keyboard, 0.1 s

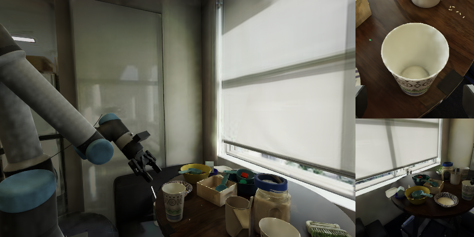R -94 260 648, 66 74 -16, -23 0 -97, 85. Camera 417, 0 6 100, 100 2 0

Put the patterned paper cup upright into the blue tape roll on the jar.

> d1 f2
